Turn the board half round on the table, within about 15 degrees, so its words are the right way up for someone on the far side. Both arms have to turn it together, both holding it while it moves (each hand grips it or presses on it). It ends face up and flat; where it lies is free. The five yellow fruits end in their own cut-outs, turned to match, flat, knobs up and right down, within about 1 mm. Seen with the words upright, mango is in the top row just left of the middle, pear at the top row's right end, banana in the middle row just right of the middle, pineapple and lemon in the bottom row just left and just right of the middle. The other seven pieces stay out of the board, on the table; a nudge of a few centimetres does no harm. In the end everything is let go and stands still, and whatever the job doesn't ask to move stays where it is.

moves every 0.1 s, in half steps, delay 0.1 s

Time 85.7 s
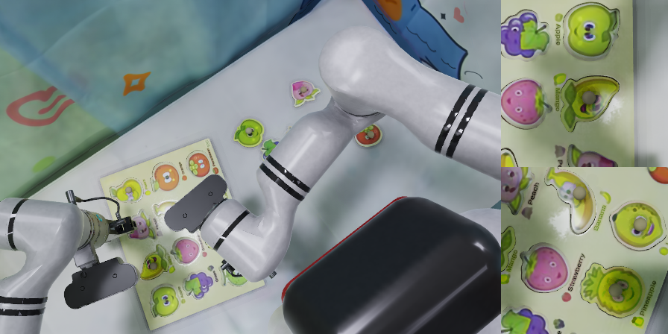C580 R502707247503600493585501553033e531613294 L443707257500600500407500464040e438622205

R512500464500542497500
R505498484500520500500
R500498493e491482498
Re490480500
R496498502
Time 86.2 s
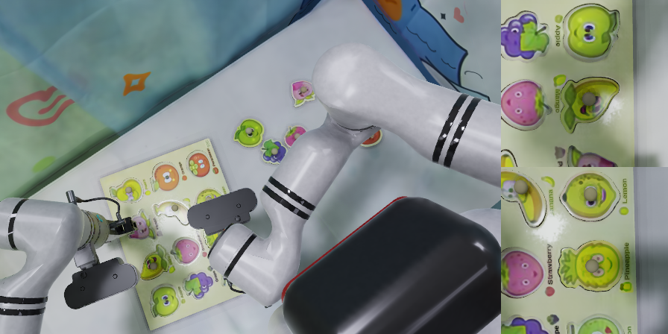C580 R504707242503600492593500537033e530614291 L443707257500600500407500464040e438622205

hold
hold
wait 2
R500502500 L500502500
L502502501
R502512504500498500500 L500510503
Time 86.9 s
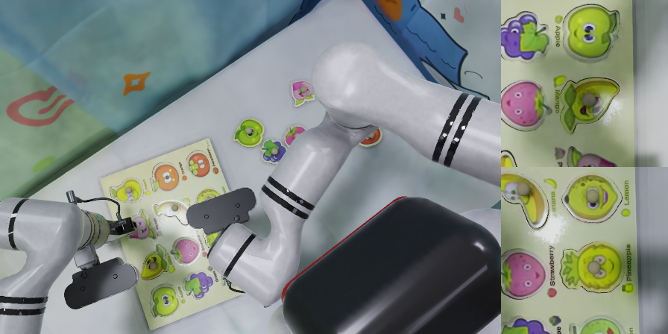C580 R504707242503600492593500536033e529613291 L443707256500600500407500464040e438623205

R504520505500496500500 L499518504
R503530502e495496494 L502526504
R503534500e493496490 L503532502
R500528500 L502530501
R501524498 L502524501
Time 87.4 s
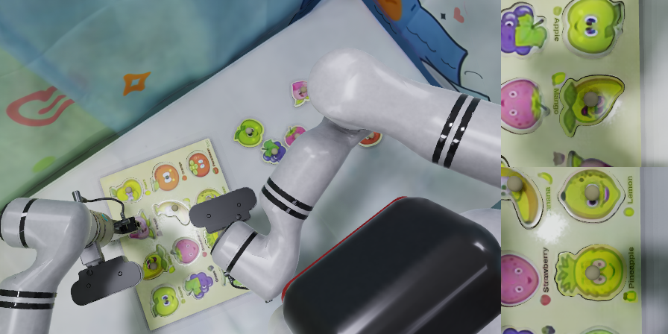C580 R504713243503600492593500538033e529613291 L443713257500600499407499464040e440625205

R501516496 L502514501
R501510498 L500508500
R500506500500498500486 L500504500501500498485
R502506501500498500486e495492496 L500506500501500498485
R504506501501500498490e495492496 L496504499502498501490
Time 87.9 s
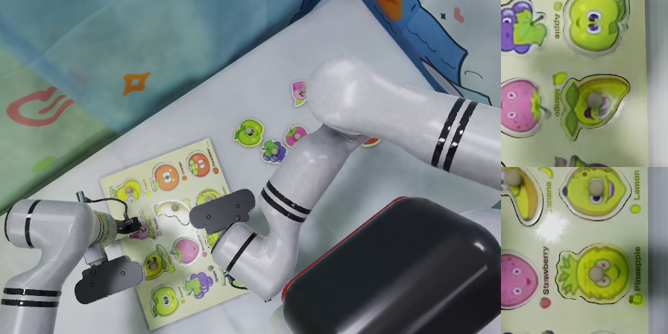C580 R504715243502600492592501538025e529614290 L443715257500600500407500465032e440626205

R506504502 L497504498
R505502504501500498481 L497502498499500502473
R505502504501500498481 L498502499500500500474
R502500501500498500487 L503498500500500500481
R502496501500498500487 L503496500500500500481
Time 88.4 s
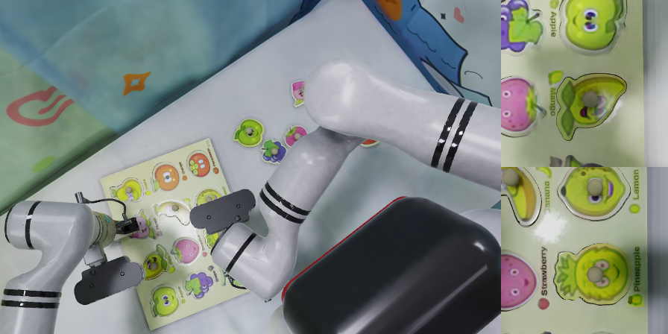C580 R504716243503600492592500538014e529613289 L443715257499600500407499464020e440626205

R500494500500500500487 L502494501500500500481
R498494499 L502494501
R498494499 L500494503
R498496499e496488499 L500496503
R497496500e496490499
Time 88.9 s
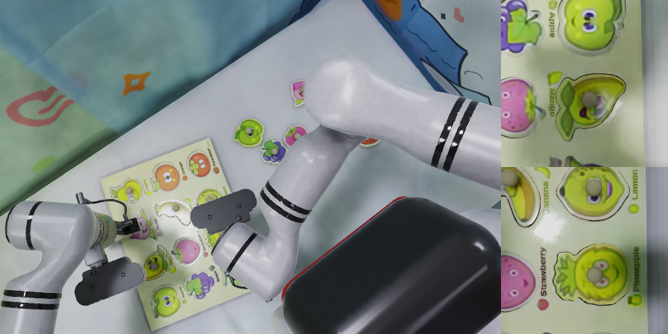C580 R505715243504600492592500538014e529613290 L443714257499600500407499464020e440626205

R496498499
hold
hold
R499498502500496500490 L501498498501498498490
R502496504500494500490 L501496496501494498490
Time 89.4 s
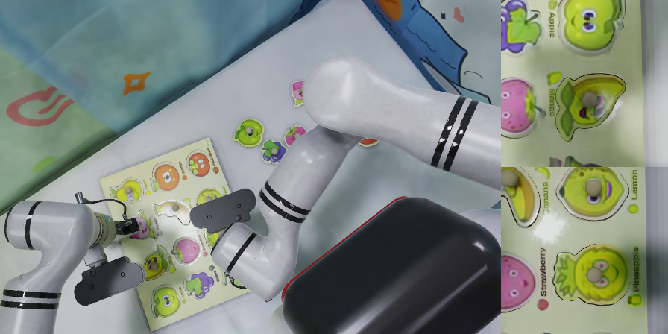C580 R505715243504600493592499539014e529611291 L443714257499600500407499464020e440626204

R510496520498482499490 L505498484501480498490
R517498535498468499490 L509500472500468500490
R518500556499454502490 L516500455500452500490
R516500569499442502490 L523500442501440498490
R506498579497436500490 L533502439501434498490
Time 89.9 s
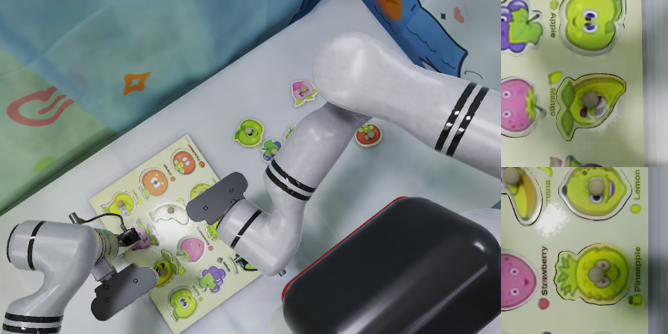C580 R508715256506600495573499569014e532610296 L446713247499600499425499433020e442629196

R498498583497434500490e532504541 L538502439501432498490
R483498582497434500490e528510529 L548502446503432500490
R476500579498434499490 L555502449502432501490
R465500574498436499490 L561502458500432500490
R456500569498436499490 L565504463501430498490
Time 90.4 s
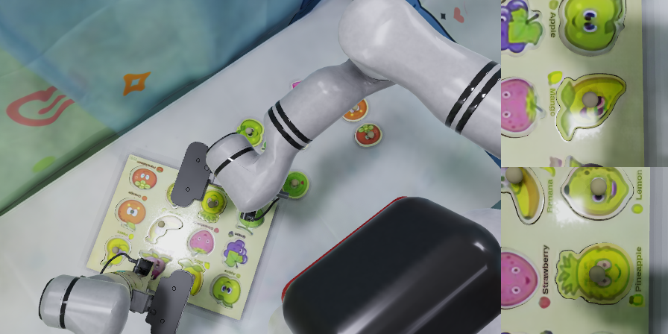C580 R503714277508600499515500599014e535609302 L458713233500600499481499402020e451637183

R443500560501436498490 L568504473503432500490
R439500549501434498490 L571502475500432500490
R443500533500442497490e468516446 L564502485498442499490
R449500522500452497490 L556502492498450499490
R466506509501470498490 L536506495500466500490
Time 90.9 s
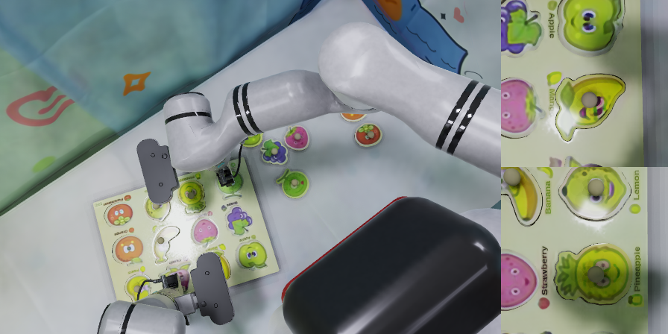C580 R487714291507600503460500591014e530610294 L474713229500600500537500407020e464646179

R482508501501484498490 L522508497500480500490
R493506500500492500490 L510506497500492500490e487494500
L501504498e473490502
R500498497500500500514 L496498499499502502514
R500494500501500498511 L497496500499500502511
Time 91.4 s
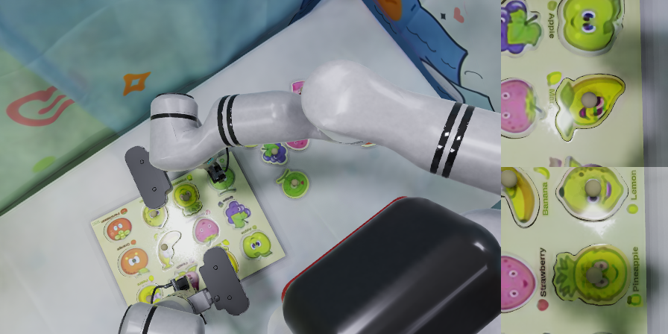C580 R485715291507600504453499588015e527612287 L477714228500600500545500411020e466647179

R500496500501500498509 L500498500500500500510
hold
R501500496
hold
hold
